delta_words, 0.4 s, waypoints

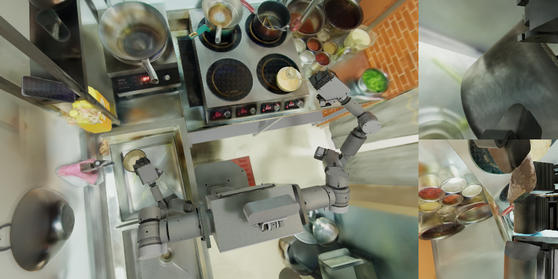R 659 846 514, 20 63 75, 53 58 -62, 0, tips -62 -83 121, -60 -94 118, -31 -91 90, -6 -89 63. L -303 1293 86, -33 94 5, -74 -29 61, 0, tips -57 103 102, -55 108 108, -26 118 110, -11 105 32. Camera 1399, 10 97 21, 100 -10 0

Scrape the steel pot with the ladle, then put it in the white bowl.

R right 1 down 4 tipaway 0t500499499m500500500r500500500 L down 5 tipaway 0t500500500i500501501m500500500r499500498
